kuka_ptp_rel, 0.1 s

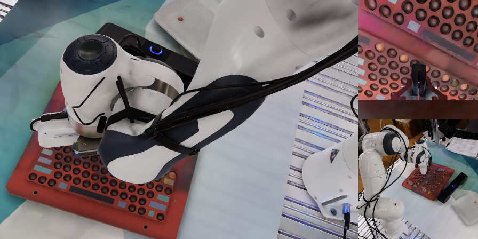R joints 29 26 -12 -127 11 153 112, 531 153 33, 1 0 -100, -86 -51 -1, 0. Camera 385 415 733, 1 -50 -87, -93 -31 18

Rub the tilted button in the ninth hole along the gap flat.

PTP_REL {A1 0.12, A2 -0.37, A3 -0.05, A4 -0.57, A5 0.04, A6 0.15, A7 0.08}
